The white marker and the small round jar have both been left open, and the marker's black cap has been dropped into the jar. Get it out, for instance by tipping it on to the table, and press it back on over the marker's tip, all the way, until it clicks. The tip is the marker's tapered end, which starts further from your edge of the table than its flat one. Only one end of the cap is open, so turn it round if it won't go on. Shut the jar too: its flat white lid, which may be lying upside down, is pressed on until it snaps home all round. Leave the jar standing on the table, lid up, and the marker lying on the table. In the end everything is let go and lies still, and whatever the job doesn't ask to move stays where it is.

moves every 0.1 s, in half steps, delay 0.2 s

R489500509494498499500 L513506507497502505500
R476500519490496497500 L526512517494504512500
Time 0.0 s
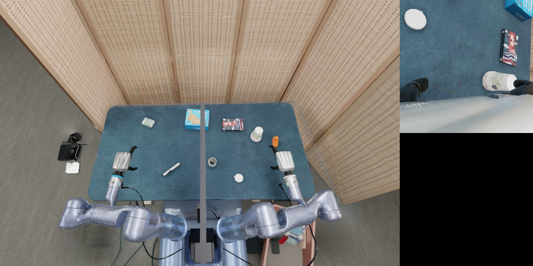C562 R597779361459580545490448585104e617710283 L409779361548577543503450587102e381710283

R451496538482492496493 L553522535489510521500
R436494551475492497493 L569528545485514530500
R423490558473490498493 L581530551483516531493
R422492556472488497500 L579532552482514529493
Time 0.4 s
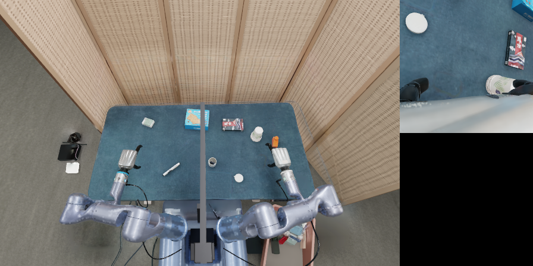C562 R590780367461586533487459590099e616703289 L418784366536587534515458589102e383709290

R433492550475488497500 L582532553482514529494
R441492544480490498500 L585534550482514529500
R459496529486494498500 L576530542483512524500
R471496518492494499500 L568526535485510520500
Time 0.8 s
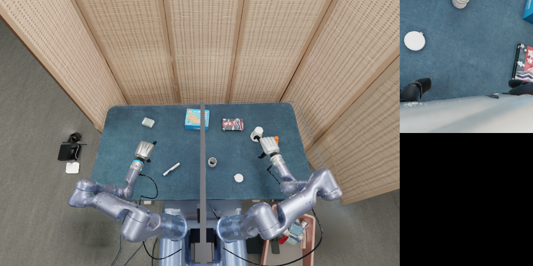C562 R576779378461591514480477595095e611692299 L434792378514597519534477591094e390707306

R488498507 L547518524491508515500
R495498504 L532510515493506508500
L512506506
L505502503
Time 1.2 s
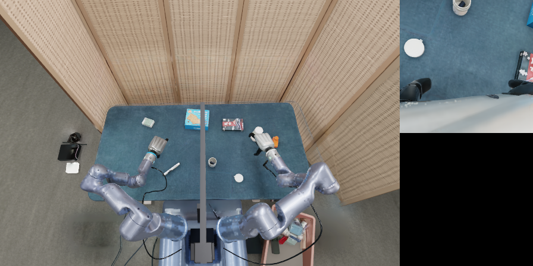C562 R574779379461591511478480595095e609690302 L442795382506599513540486590094e396707315

hold
hold
hold
hold
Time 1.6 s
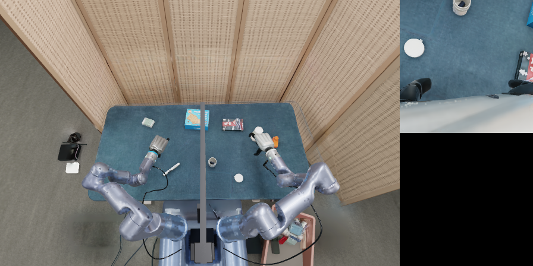C562 R574779379461591511478479595095e609691303 L442795383506599512540486590094e398708316

R487510500497502505500 L501506492499492498491
R472520499493502513500 L500510484499482498491
R438544495487500525493 L505522471498468494483
R418560496483500534493 L506528462495458491487
R407568492481502538495 L507538454493452491481
R408566493480502536500 L504538453493450491488
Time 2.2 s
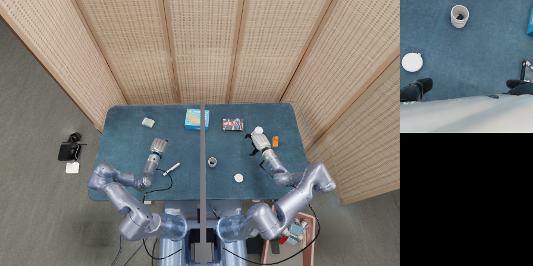C562 R561788379444583503484485598088e608699306 L442799377505599512517487598066e402717317

R408568493478502537500 L509540453494452489485
R408568496481500538500 L509540453494452492491
R419560495485500532500 L506542452494452492500
R432552495487500525500 L507544451493452491500
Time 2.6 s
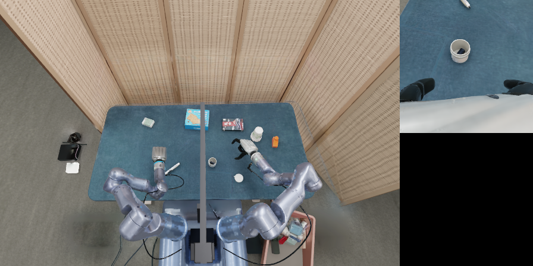C562 R543800378423564494488495599087e604713310 L442807368507599510482491598046e412733317

R458536498491502517500 L506546452494452492500
R470524498495500509500 L506546452494452492500
R487510500 L508542458494458492500
R493504498 L506536462495464494500
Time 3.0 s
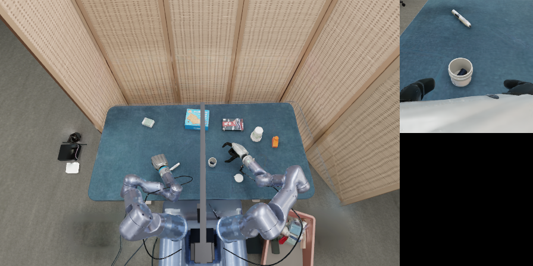C562 R536806378417555491489500599087e600722311 L443815361509599510453496588046e421745314

L505524473496476495500
L505516483496486498500e522502506
L501506494499494498500e511494511
hold
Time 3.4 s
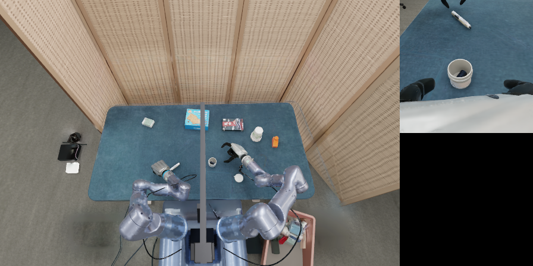C562 R535807377417555491489500599087e599723311 L443820355511599509437500578046e429750312

hold
hold
hold
R489524489 L498512501
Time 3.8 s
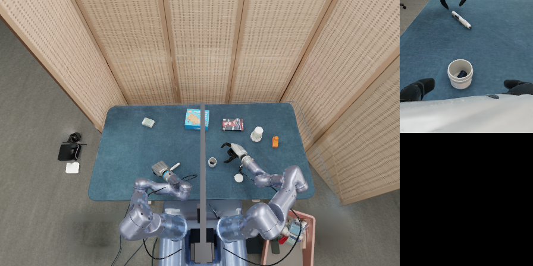C562 R534807377417555491489499599087e598726310 L443821355511599509437500578046e430750312

R474550477 L497528502
R470562468 L498534501
R482536481 L502520499
R483526488 L505514496e513494510
R480526490 L505514493e515494513
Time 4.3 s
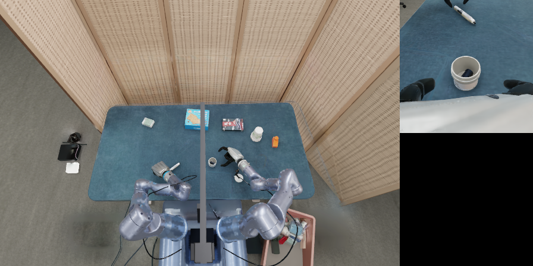C562 R530816373417554491489500599087e595732309 L443825355511599509437500577046e431750312

R479526489 L505510496
R482520494 L505508496
R483516498 L508508491
R480512498 L508508491
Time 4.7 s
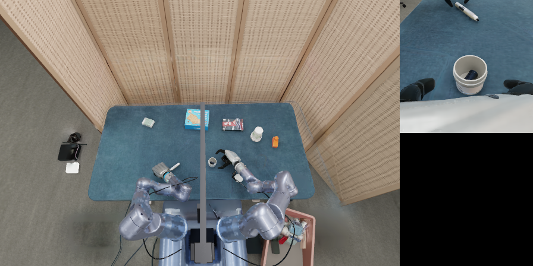C562 R526820372417555491489500599086e593736309 L443827355511599509437500577046e432750313

R487506500 L505506496e514492512
R490504500 L503504498e515490516
R491506502 L503502498
R487508500 L502504496
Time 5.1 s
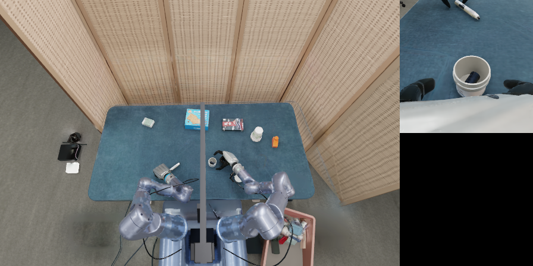C562 R523822371417555491489500599086e590738309 L445828353511599509437500578046e434750314

R487508500 L503506495
R487506500 L505506493
R491502502 L503504498e512494509
R496500501 L503502498e510492510
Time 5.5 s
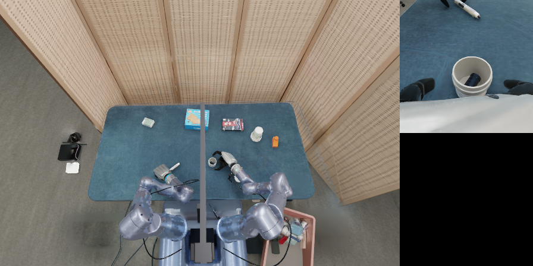C562 R521823371417555490489500599086e589740309 L445829353511599509437500578046e435749315

L503504498
L503504498
L503504498
hold
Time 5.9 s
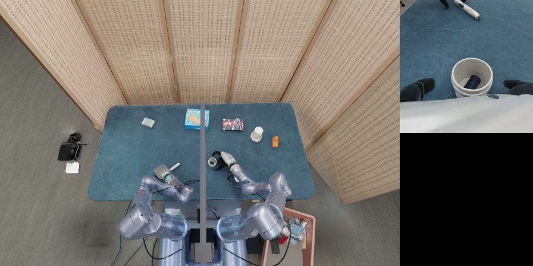C562 R521824371417555491489500599086e588740309 L445829353511599509437500578046e436748316

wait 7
R495504504 L500500500
R491506505 L497496502
R488508504 L492498509500500500491
R488510504 L484500515501498502491
R492506503498500501460 L482500516501498502490e498484517
R497502500498500501460 L482500516500500500494e499480518
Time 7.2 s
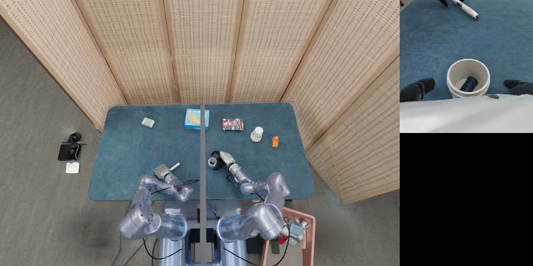C562 R519825372417554491489500599074e586741309 L444829354511599509437500578036e435747317

R499500498500500500472 L489500511500500503485
R499500498500500500485 L491502505502498503488
R500500500500500500485 L500500500500500500500
R500500500500500500485 L500500500500500500500
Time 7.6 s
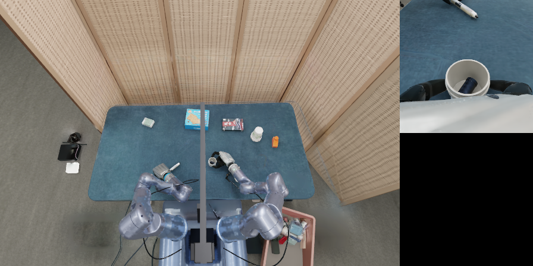C562 R518825372417554491489500599050e586742309 L443829354511599508437501578016e435746318

hold
L495500504
L498500501
hold
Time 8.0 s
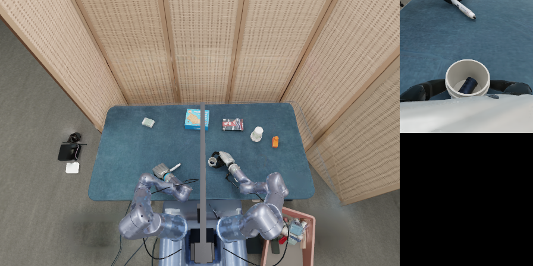C562 R518825372417554491489500599050e586741309 L443829354511599508437501578016e435746318

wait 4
R509486498498500494490
R516472495496500488490 L497500502
R532460492492500483490 L498502501
R540458489490500477490 L502504499
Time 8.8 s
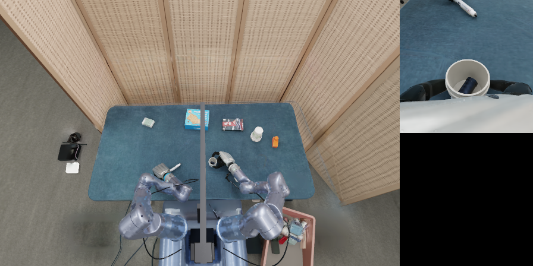C562 R521823372420559490489502599050e588737311 L443830354511599508437501578016e435746318

R559468484485500468490 L503504498500500500485
R574478478483500462490 L505504496500500500485e512494509
R583484476484500457490 L503502498500500500491e511490511
R583486476484498457490 L503502498500502500491
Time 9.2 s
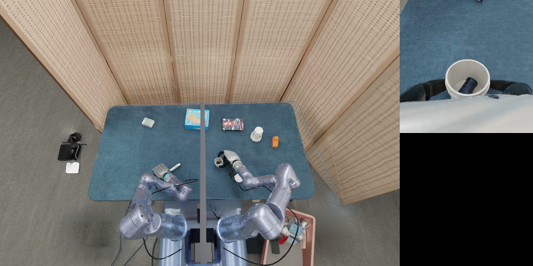C562 R535818368437576483492516598050e592719318 L443830354511599509436500577014e436746318

R581486477484498457490 L502492499500502500491
R585486479484500454490 L502484499
R584486480484498454490 L497474502
R584486480483498455490 L497468502
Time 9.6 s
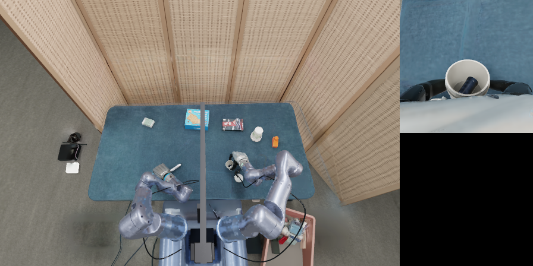C562 R550817363461588473498528596050e587705325 L444829354511599508437500578014e436745319

R585486482484500457490 L498472504e502476522
R584488480485500456490 L498480504e506476521
R582490481484498454490 L498488501
R579492484484498454490 L498494501
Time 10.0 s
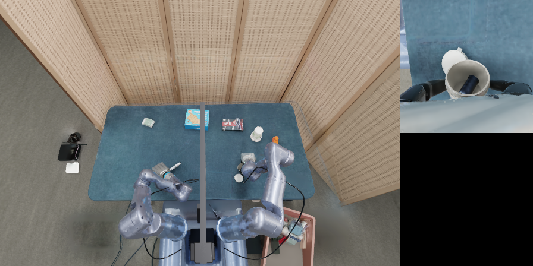C562 R570814357494591460511541591050e572695331 L443824354511599509437500578014e436742322

R570494488485498456490
R564498488484500457490
R555502492485500456490
R548504496485500456490 Le511486511
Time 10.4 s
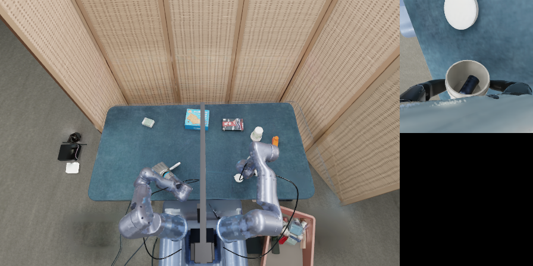C562 R585814352522583448525547585050e558698333 L443823354511599509437500578014e436740323

R540508496485498456490 Le511486511
R537510499485500456490
R534512498485500456490
R534514498488500456490
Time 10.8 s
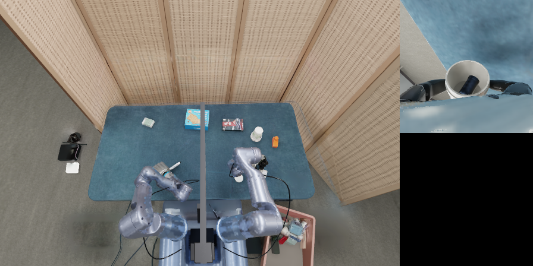C562 R594815350547563439539548579050e547711331 L443823354511599509437500578014e437739324

R533514494489502460490
R529512492491502466490
R520508497496502478490 Le510488510
R513506497499502486490 Le511486511
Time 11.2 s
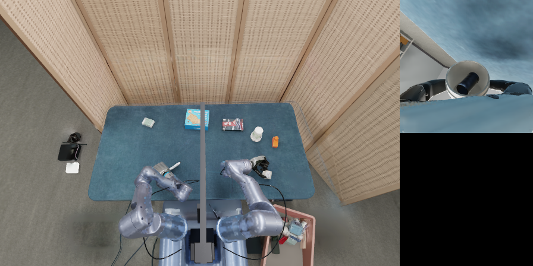C562 R599817349561543434550543575050e542728326 L443823354511599509437500578014e438739324

R508500501501502494490
hold
R501498502
R501498502
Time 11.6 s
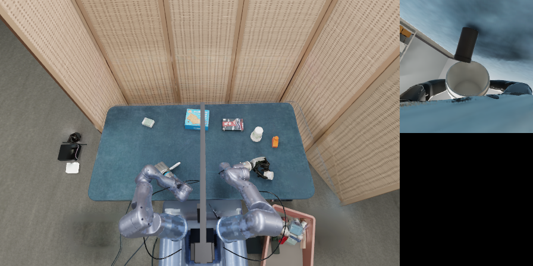C562 R601818349562540433553542574050e542735323 L443823354511599509437500578014e439738325

hold
hold
hold
hold
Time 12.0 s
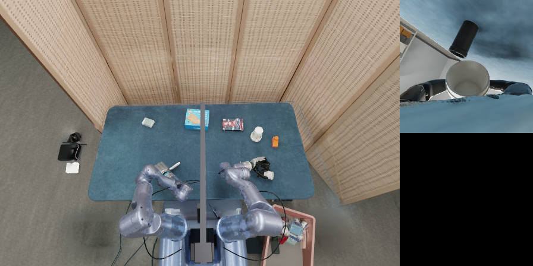C562 R601818349562540433553542574050e543733324 L443823354511599509437500578014e439738325

R497496505505500506490
R491492512508502514490
R483484524514502527490
R477480529521502540490
R478478530522502544490
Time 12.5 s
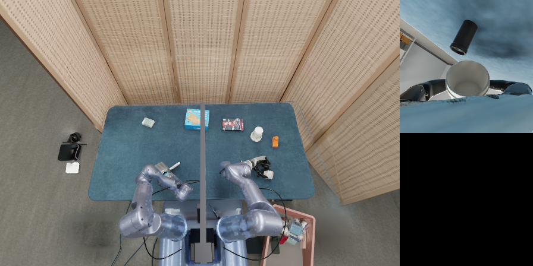C562 R599817351556552436550541576050e545725327 L443823354511599509437500578014e439738325

R477482526521504542490
R477490526521504542490
R475494527522502544490
R479500522522504544490
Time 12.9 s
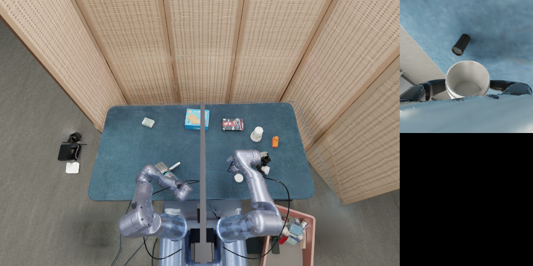C562 R593814359531580449537540584050e554705333 L443823354511599509437500578014e439738325

R482504519521506542490
R480508520522504544490
R482508522523504543490
R485510520522506541490
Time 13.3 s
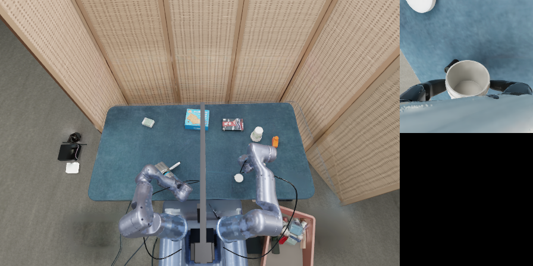C562 R588815365506592462528535589050e567698332 L443823354511599509437500578014e439738325

R482510522523506543490
R482510522522506544490
R484510522522508544490
R487510525523508543490
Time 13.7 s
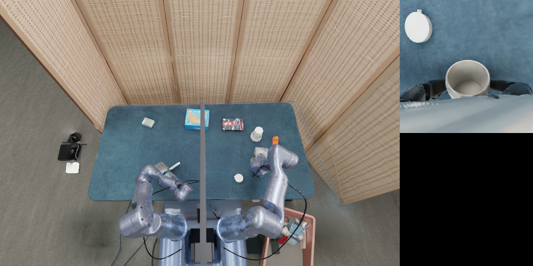C562 R582816371471594481520526594050e589701323 L443823354511599509437500578014e439738325

R488510527525508541490
R487514525525506544490
R484514525525506544490
R490516523522508541490
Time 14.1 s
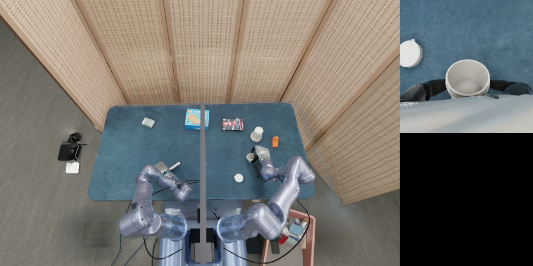C562 R577817378442581499517514598050e602714310 L443823354511599509437500578014e439738325

R487516525524508540490
R491520525522508538490
R493522523521506537490
R498530514514502517490
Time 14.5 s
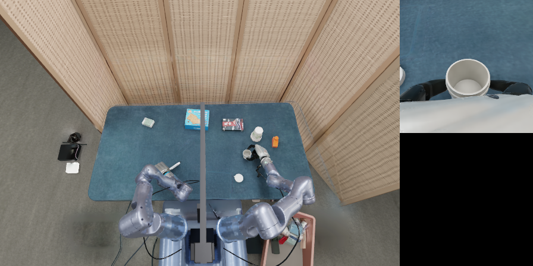C562 R573819384419557514520503598050e604731299 L443823354511599509437500578014e439738325

R501536504
R500524503
R498516501
R498508501500500500539
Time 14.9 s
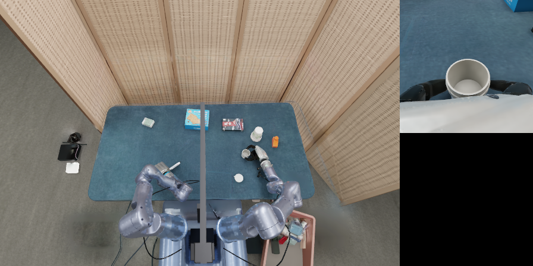C562 R573824385417554517520500598050e598739299 L443823354511599509437500578014e439738325

R498504501500500500539
R498500501502500499525
R497500500500500500506
hold
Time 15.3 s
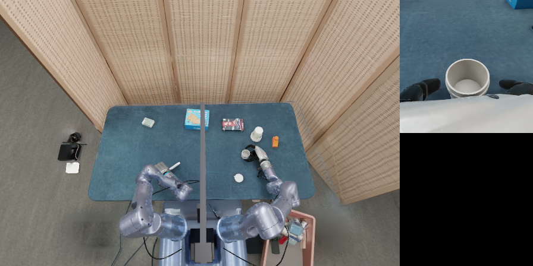C562 R573825385418554517520499598077e597741299 L443823354511599509437500578014e439738325

hold
hold
R513488497
R526474495
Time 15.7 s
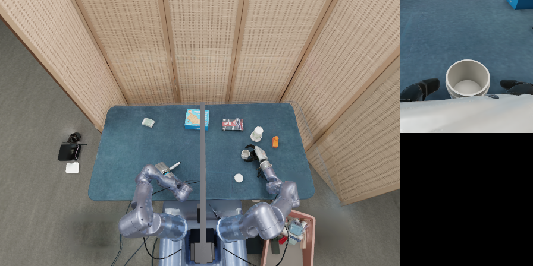C562 R573825385417554517520500598078e598740299 L443823354511599509437500578014e439738325

R544458491
R549448487
R525456470496502482500
R500472462492504471500
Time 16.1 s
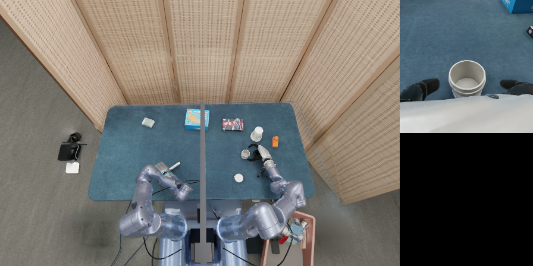C562 R581817383420557517520499598078e604733296 L443823354511599509437500578014e439738325

R474478467493502488500
R465476469494502487496
R481490472494502482500
R464486460491504479500
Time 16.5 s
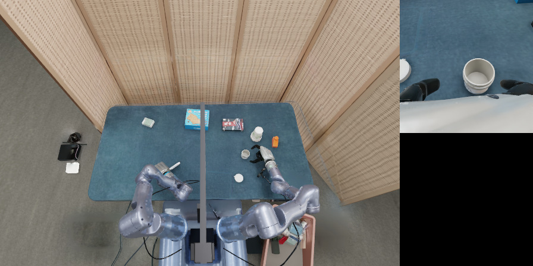C562 R579814376431571515521500598078e610725292 L443823354511599509437500578014e439738325

R461494447490504462500
R442496439489504460500
R442506439488504459500
R443514440488504459500
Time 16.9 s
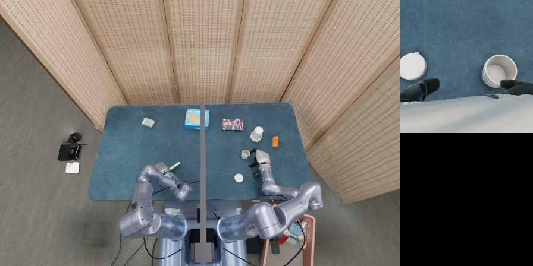C562 R573814366455589511524500597078e607726297 L443823354511599509437500578014e439738325

R444520442489504457500
R446524441489504457500
R450522446492504463500
R459520454492502468500
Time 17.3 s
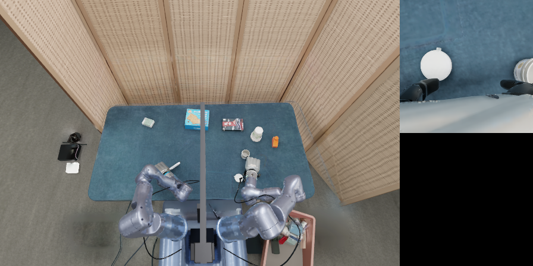C562 R565817355482598505527500596078e596736304 L443823354511599509437500578014e439738325

R474514470494502477500
R482508481496502485500
R494502492499502493500
R496500498
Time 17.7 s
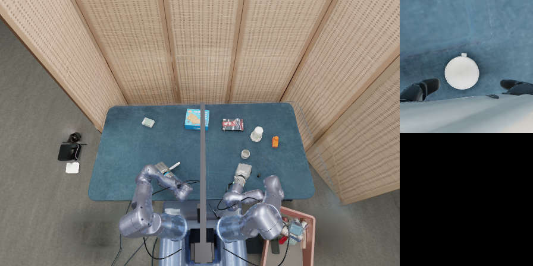C562 R559820348500600500528500596078e582746307 L443823354511599509437500578014e439738325

hold
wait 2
R498514501500498500506
R500528500498498501506
R500532497
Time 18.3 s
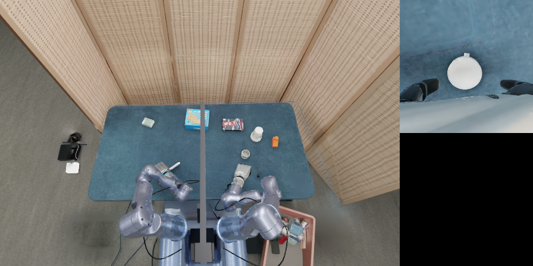C562 R559821348500600501528499596078e580748307 L443823354511599509437500578014e439738325

R503520498
R500514497500500500506
R501516494500500500506
R499518493
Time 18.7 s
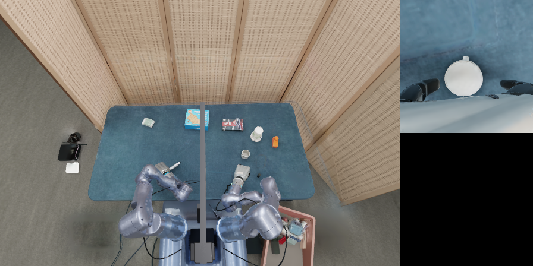C562 R559825348500600500528500596079e579749306 L443823354511599509437500578014e439738325

R501516494
R498512491
R496512488e488502504
R497508490e489500509
